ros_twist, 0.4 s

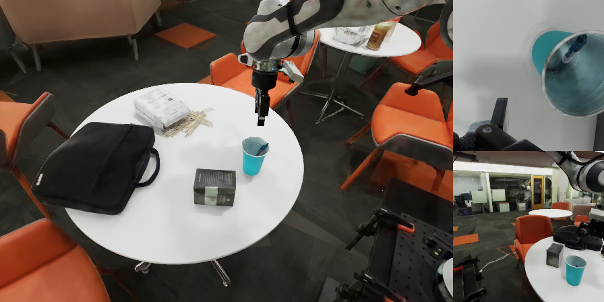R 632 -195 194, -12 17 -98, -50 84 21, 88. Camera 396 462 739, 32 -62 -71, -85 -52 7

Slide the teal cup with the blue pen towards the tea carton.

twist: {linear: {x: 0.001, y: -0.001, z: 0.001}, angular: {x: 0.00, y: 0.00, z: 0.00}}
gripper: {position: 0.088}
